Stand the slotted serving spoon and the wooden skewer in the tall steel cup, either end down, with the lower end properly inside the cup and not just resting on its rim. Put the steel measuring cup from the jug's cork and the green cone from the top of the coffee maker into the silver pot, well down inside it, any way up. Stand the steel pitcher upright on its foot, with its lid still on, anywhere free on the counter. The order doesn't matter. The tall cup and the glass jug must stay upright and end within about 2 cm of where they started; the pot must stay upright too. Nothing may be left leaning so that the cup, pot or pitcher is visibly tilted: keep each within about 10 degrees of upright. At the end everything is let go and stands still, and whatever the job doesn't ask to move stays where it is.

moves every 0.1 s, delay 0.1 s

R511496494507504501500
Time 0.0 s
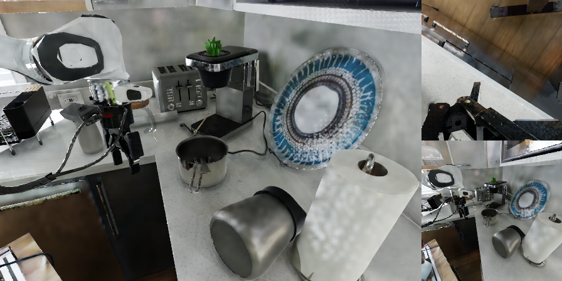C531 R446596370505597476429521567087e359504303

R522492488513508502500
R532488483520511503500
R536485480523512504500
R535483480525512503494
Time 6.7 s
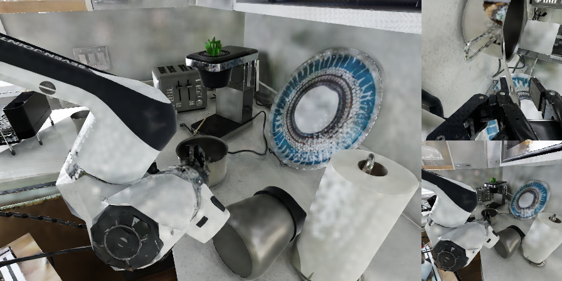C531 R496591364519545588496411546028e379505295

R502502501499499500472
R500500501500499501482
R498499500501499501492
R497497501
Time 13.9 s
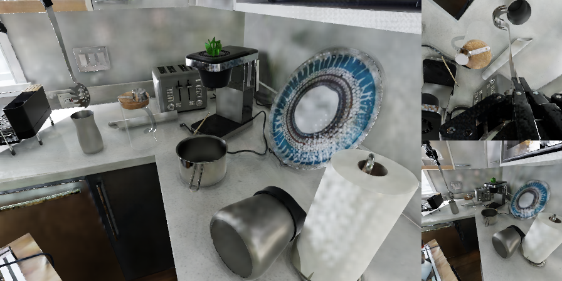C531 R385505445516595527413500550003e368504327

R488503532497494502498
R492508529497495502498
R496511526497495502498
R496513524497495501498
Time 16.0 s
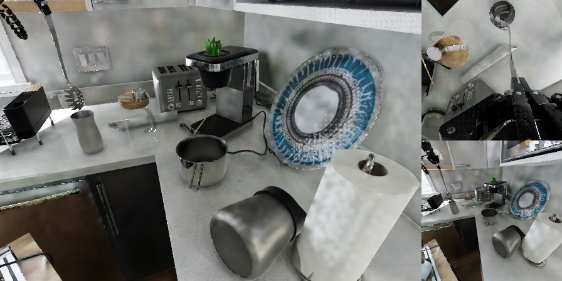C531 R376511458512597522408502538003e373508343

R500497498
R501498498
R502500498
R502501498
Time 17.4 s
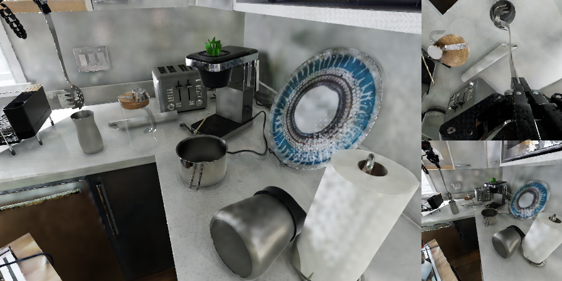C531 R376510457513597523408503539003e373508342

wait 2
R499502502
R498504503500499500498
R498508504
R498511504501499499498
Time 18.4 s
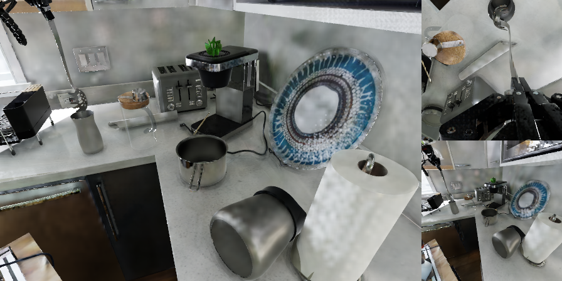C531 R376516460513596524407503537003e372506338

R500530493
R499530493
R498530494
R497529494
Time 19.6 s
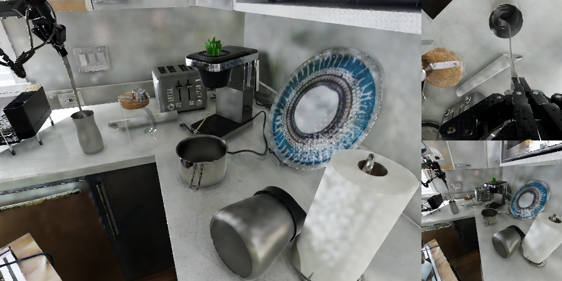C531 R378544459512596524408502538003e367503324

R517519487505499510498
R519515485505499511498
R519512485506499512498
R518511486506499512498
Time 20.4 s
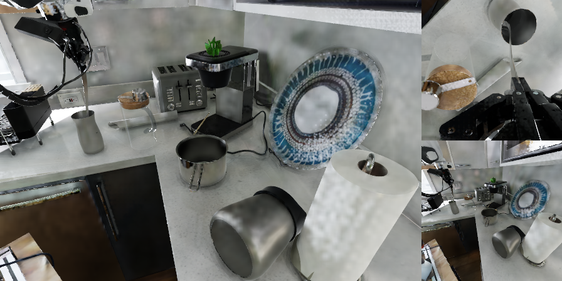C531 R395553451491594533410478538003e366503315

R497501498503498505498
R495500500502498504498
R496500500503498505498
R496500501503498505498
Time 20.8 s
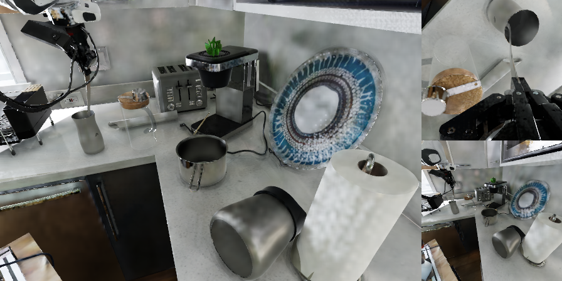C531 R398555449487593535411473538003e366503313

R497499501502498505498
R497499501502498504498
R495498502502498504498
R493498503502497503498
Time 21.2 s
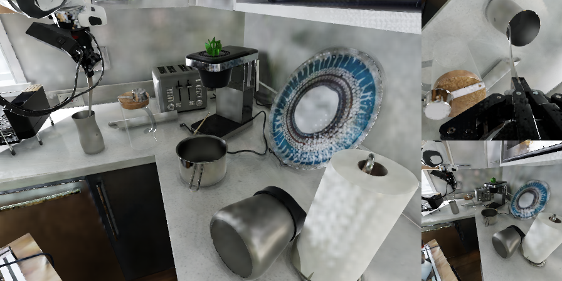C531 R400556448484592537413469538003e366503312

R491497504501497502498
R489496505
R488495506
R488495506
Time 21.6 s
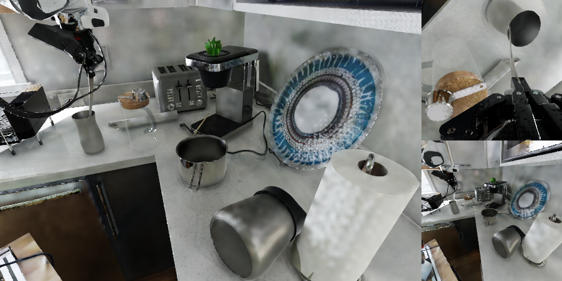C531 R401556448483591537413468537003e366503312

R488495506
R489496506
R491496505
R494497504
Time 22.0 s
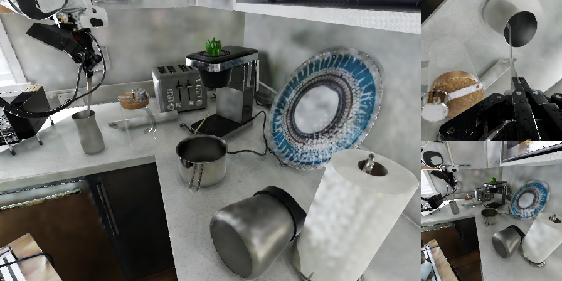C531 R399556449482591537412468535003e366503312

R498498502
hold
hold
hold
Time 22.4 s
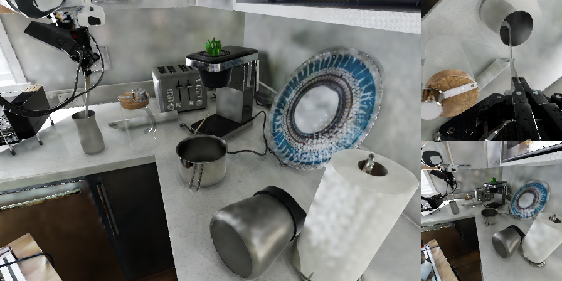C531 R398555449482591538412468535003e366503312

hold
hold
hold
hold
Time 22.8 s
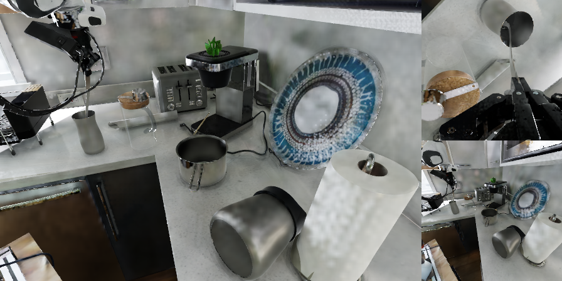C531 R398555449481591537412468535003e366503312

R500500501500501500540
R500500501500501500540
R500499500500501500538
R499500500500501500529
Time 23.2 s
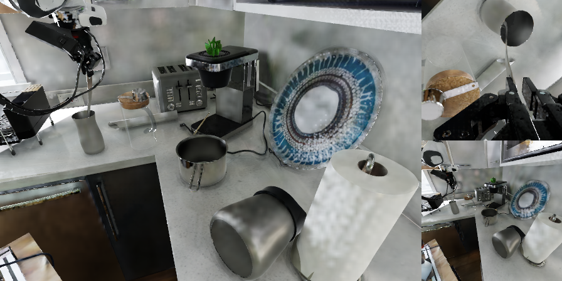C531 R398555449481591537412467535024e366503313

R499501500500501500520
R499502500500501500511
hold
hold
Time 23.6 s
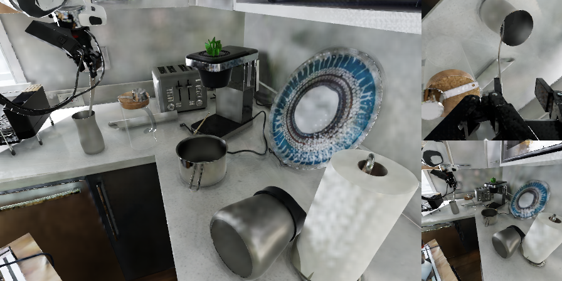C531 R398555449481591537412467535044e366503313

hold
hold
hold
hold
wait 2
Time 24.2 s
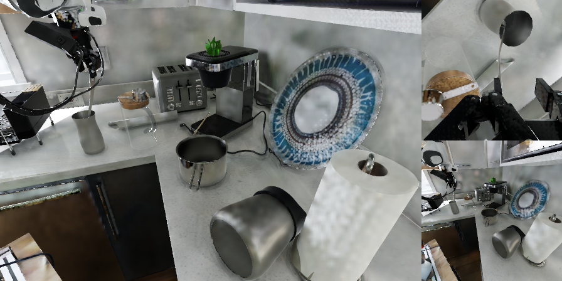C531 R398555449481591537413467536044e366503313

hold
hold
hold
hold
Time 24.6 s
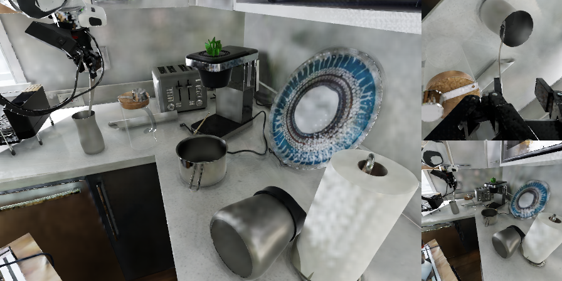C531 R398555449481591537413467536044e366503313

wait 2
R502486494
R505474488
R507466485498503500500
R507462482496507501500
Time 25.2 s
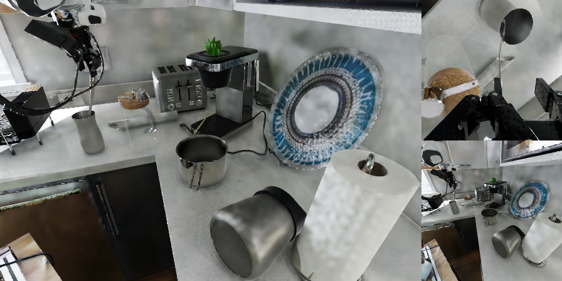C531 R399552449482591538413467536044e366503312

R508466483493514501500
R510473485490519501500
R511480489489522501500
R512485492488523500500
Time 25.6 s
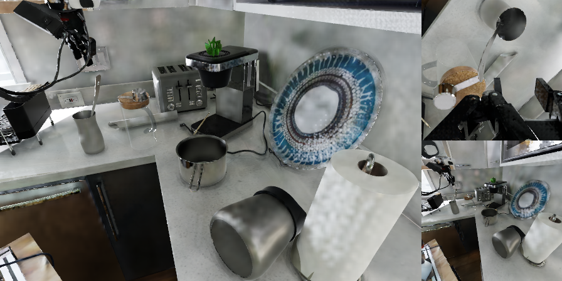C531 R400543445486592536421468552044e365503311

R515490496487524500500
R518494500487524500500
R523501507487524501500
R528507512487525501500
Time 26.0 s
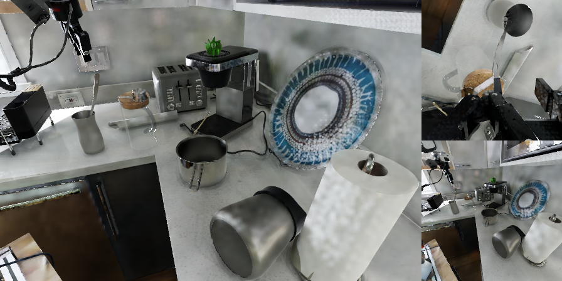C531 R403541443494595530436474572044e366503314

R533513516487525501511
R536517519487525501511
R540520520488524502519
R542521521488524502510
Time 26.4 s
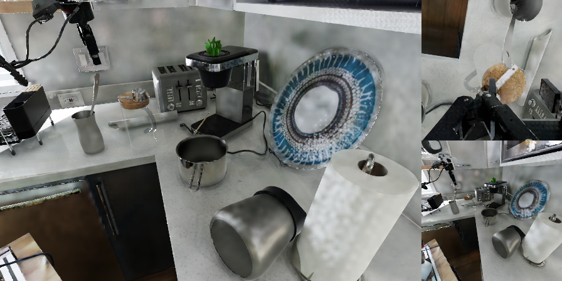C531 R411546448500598521456481588056e371503323

R534516516490518502510
R535515517490518502507
R536516517490519502506
R530511513492516502506
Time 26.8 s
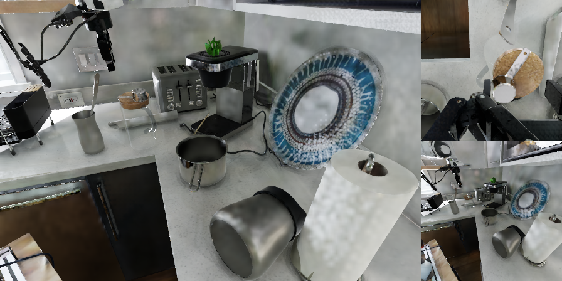C531 R420552453501599513474487596072e378505333

R530513514492516502500
R528514513492515502500
R527513511492515501500
R522510509493511501500
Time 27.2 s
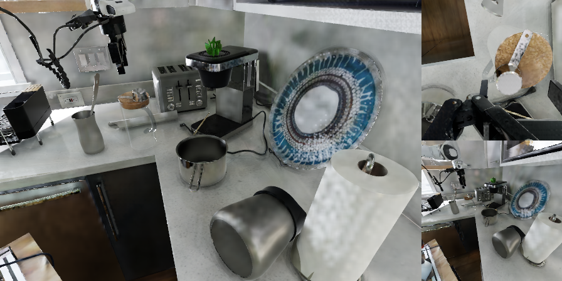C531 R427557457500600509489492599072e385508340

R517511507493509501500
R513511504494508500500
R510511502494507500500
R508511501494506500500
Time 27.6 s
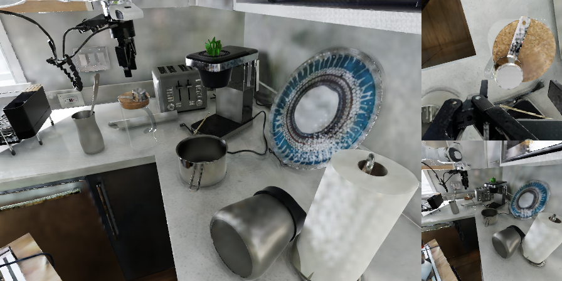C531 R431560459499600506497494600072e388511345

R507510500495505500500
R507509500495505499500
R507509500495505499500
R508509500495505499500
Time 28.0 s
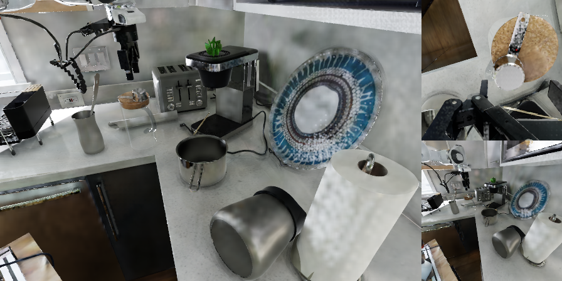C531 R432563459499600504502496600072e390512347

R507507499495504499500
R506505499496502499500
R505503498496502499500
R504501497496501499500
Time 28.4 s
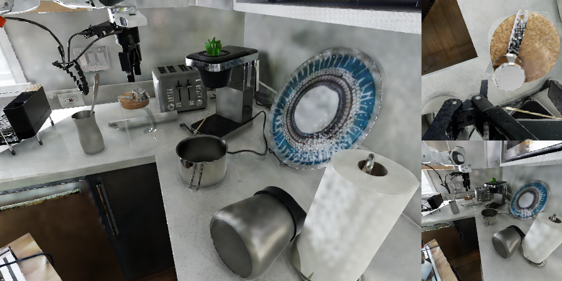C531 R432565460498600503504497600072e390513348

R504501497496501499500
R504501497496501499500
R504501498497501499500
R504501500
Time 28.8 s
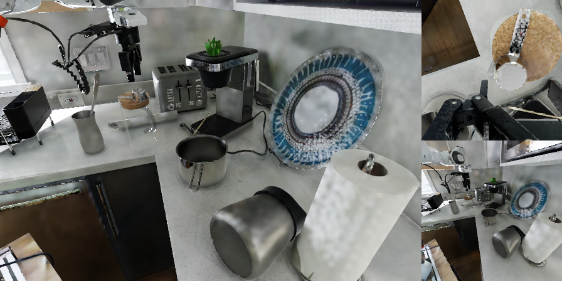C531 R433565459499600501505499600072e391513349

R503501500
hold
hold
hold
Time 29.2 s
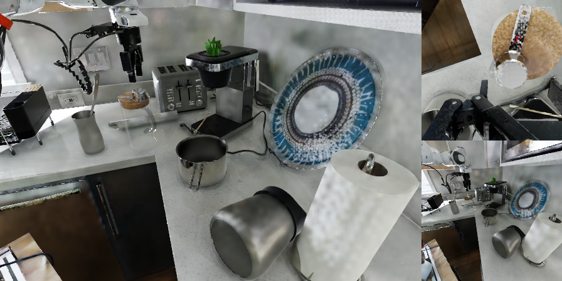C531 R434565460499600500505500600072e391514350

hold
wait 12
R499510498
R499520498
R499527498
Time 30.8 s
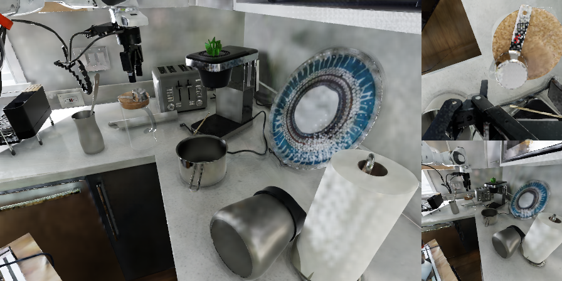C531 R433566459499600499505501600072e391514350

R500528499
R501525499
R501516499
R501512499
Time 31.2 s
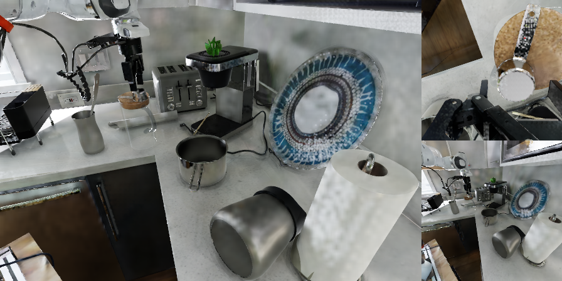C531 R433574459499600498505502600072e391513349

R501509499
R501509499
R501510500
R501510500
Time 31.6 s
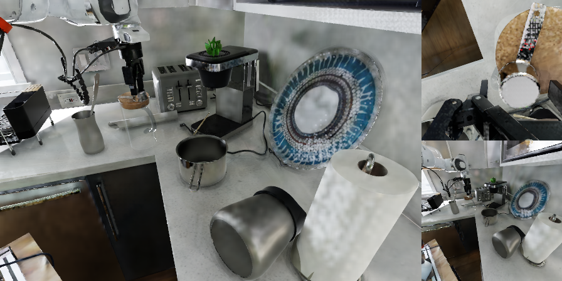C531 R433577459500600498505502600072e390513349

R501511501
R501508501
R501505501
R501502501
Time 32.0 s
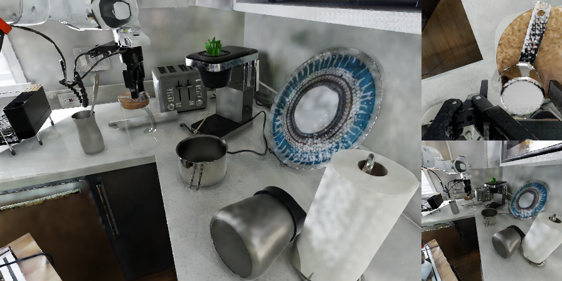C531 R433580458500600498505502600072e390513348

hold
hold
hold
R498500501
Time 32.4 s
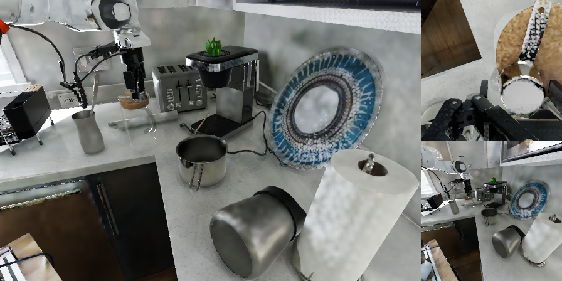C531 R434580458501600500505500600072e390512347

R497501501500500501460
R498501501500500501460
R498501501500500501460
R499500501500500500460
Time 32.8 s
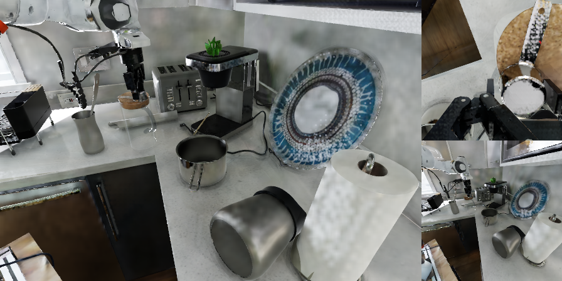C531 R433580458500600500505500600050e390512347

R500500501500500500460
R500500501500499500460
R500500501500499500460
hold
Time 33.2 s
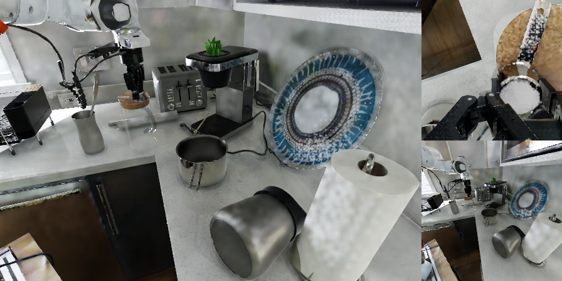C531 R433580459500600500505500600049e390512347

hold
hold
hold
hold
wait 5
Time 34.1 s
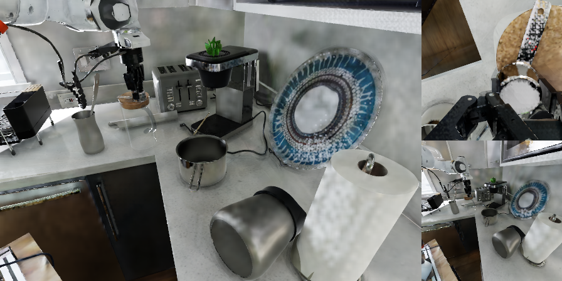C531 R433580459500600500505500600049e390512347

R501484500500502499490
R501468500499503499490
R514455488498509497490
R525447475496515495490
R535460467495516493490
R539474462495514493490
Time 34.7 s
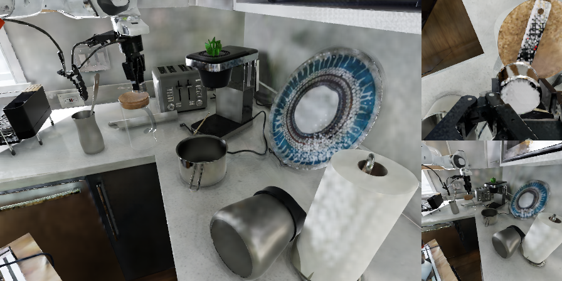C531 R438567455503600500513500599049e390512346

R539487461495512494490
R530494467495510495490
R529499466495509496490
R529503464495509495490
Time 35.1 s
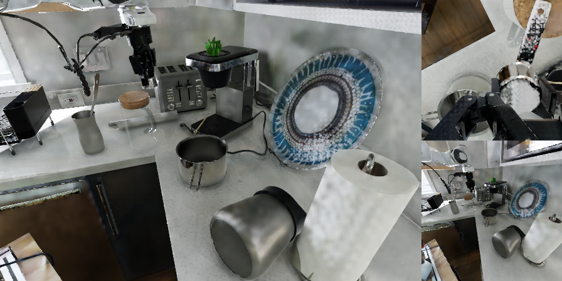C531 R449564447506600497521501598049e391511344

R531504459495509495490
R526503464496507495490
R527503464496507495490
R529504464497506495490
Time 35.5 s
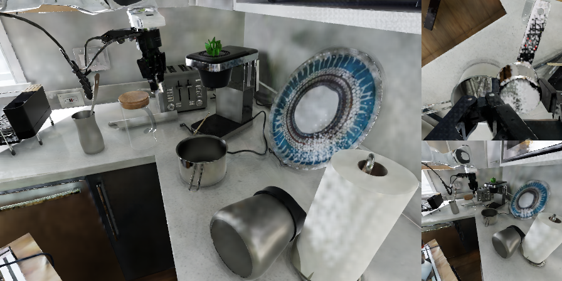C531 R458566438508599493527504596049e391510341

R533506462497506494490
R528506467498505495490
R528507467497505495490
R529508466497505495490
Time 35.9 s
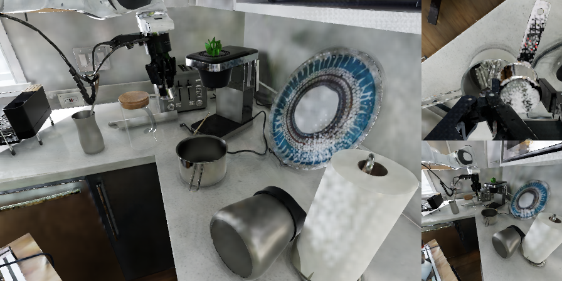C531 R467568430510599491533505594049e392509339

R532509464497505494490
R527507469498504495490
R527509468498505495490
R528511467498506496490
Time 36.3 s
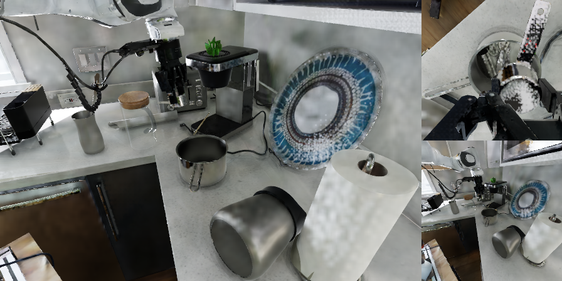C531 R476572422513599489538506592049e392509337

R531514465498507495490
R526512470498506496490
R525517473498506496490
R525522476498507496490
